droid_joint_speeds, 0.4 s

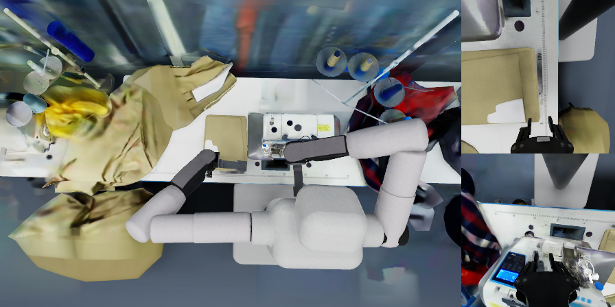R joints 120 2 -120 -113 22 4 68, 247 -15 189, 6 -23 -97, -3 97 -23, 24. L joints -94 92 132 -126 6 35 -58, 215 353 57, -2 6 -100, -100 2 2, 38. Camera 79 250 1416, 15 1 -99, 3 -100 0

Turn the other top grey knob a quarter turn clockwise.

[0.08, -0.23, 0.02, 0.29, 0.29, -0.05, 0.18, 0.67, 0.00, 0.00, 0.00, 0.00, 0.00, 0.00, 0.00, 0.46]
